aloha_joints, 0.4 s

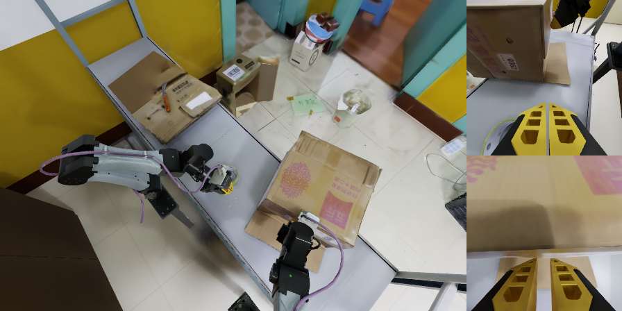R joints 30 67 40 -19 9 10, 295 -161 145, 67 20 -71, 29 -96 -1, 13. L joints -29 60 23 0 32 21, 212 86 129, 34 -79 -51, -91 -41 1, 0. Camera 63 -106 914, 29 33 -90, 75 -66 0
[-0.502, 1.050, 0.395, 0.003, 0.554, 0.367, 0.00, 0.520, 1.166, 0.695, -0.336, 0.159, 0.170, 0.14]

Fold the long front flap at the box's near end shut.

[-0.502, 1.050, 0.395, 0.003, 0.554, 0.367, 0.00, 0.504, 1.164, 0.686, -0.337, 0.144, 0.171, 0.13]
